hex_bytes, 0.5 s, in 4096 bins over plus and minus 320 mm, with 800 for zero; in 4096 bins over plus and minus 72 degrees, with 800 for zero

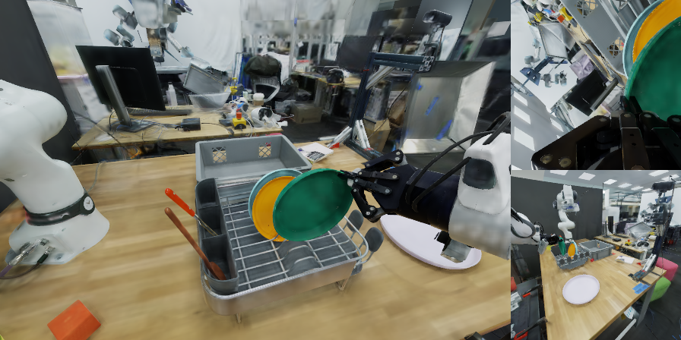R 181 225 329, -48 31 82, -47 70 -53, 3. Camera 496, 1 54 84, 100 -2 0

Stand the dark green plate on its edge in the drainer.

80A81380C7F980B800FFB
